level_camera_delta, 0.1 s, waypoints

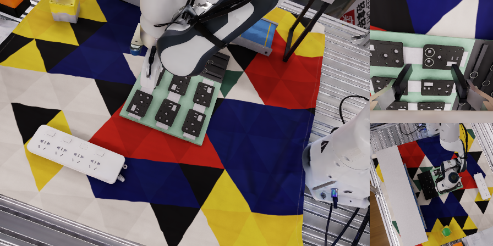R 51 696 513, 6 100 3, 22 -4 98, 65. Camera 743, 16 87 46, 98 -18 0

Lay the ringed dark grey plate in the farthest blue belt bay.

R495498503506480489501
